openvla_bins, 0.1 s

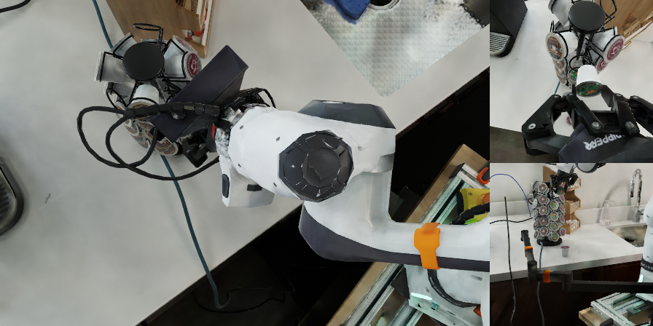R -62 -69 750, -39 -21 90, 70 -70 14, 50. Camera 1029, 0 -22 -98

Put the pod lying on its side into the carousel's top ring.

128 128 128 127 129 128 27
